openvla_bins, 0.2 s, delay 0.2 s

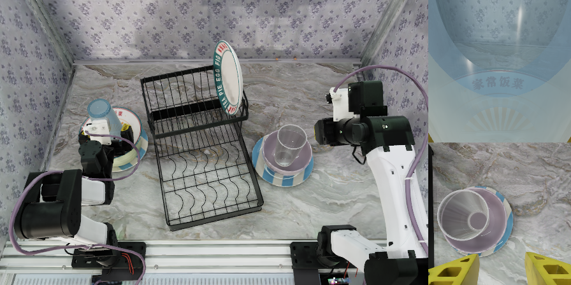R 294 -30 817, -6 -5 100, 99 -11 5, 35. L -326 -43 988, -10 -73 67, 99 -10 4, 92. Camera 947, -1 -51 -86

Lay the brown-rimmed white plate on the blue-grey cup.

128 128 128 128 128 128 96 130 136 112 124 128 128 255
